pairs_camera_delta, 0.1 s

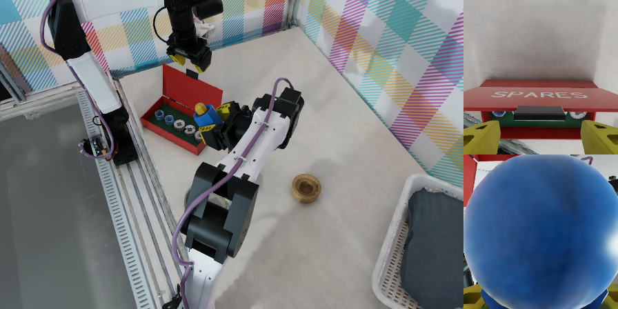R -51 -74 814, -83 -19 52, -48 71 -51, 50. L -112 -248 977, 6 49 87, 86 41 -29, 55. Camera 865, 0 -56 -83

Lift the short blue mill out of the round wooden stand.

R: position x=+0 y=+0 z=+0 rotation rx=-0.1 ry=-0.1 rz=+0.1 grip=-12 | L: position x=-6 y=+3 z=-13 rotation rx=-3.4 ry=-0.7 rz=+4.3 grip=+1
